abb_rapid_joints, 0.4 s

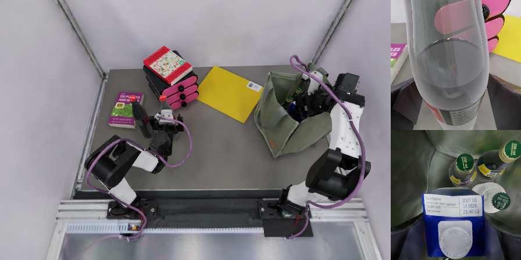R joints -24 84 78 -52 -35 -42, 348 -372 201, 62 36 -70, 48 -88 -2, 59. L joints -36 95 22 76 -35 3, 373 159 133, 100 0 3, 0 -100 -3, 80. Camera -172 13 959, 49 3 -87, 0 -100 -4
T_ROB_R: MoveAbsJ [-24.1,84.3,78.2,-52.1,-34.5,-42.3], vmax, fine, tool0;
T_ROB_R: g_MoveTo 59.5;
T_ROB_L: MoveAbsJ [-36.1,95.3,22.0,75.9,-35.3,3.4], vmax, fine, tool0;
T_ROB_L: g_MoveTo 79.7;

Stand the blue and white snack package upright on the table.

T_ROB_R: MoveAbsJ [-23.1,81.4,93.5,-66.3,-35.7,-38.9], vmax, fine, tool0;
T_ROB_R: g_MoveTo 18.5;
T_ROB_L: MoveAbsJ [-46.9,63.2,18.7,49.1,-46.3,4.5], vmax, fine, tool0;
T_ROB_L: g_MoveTo 80.1;
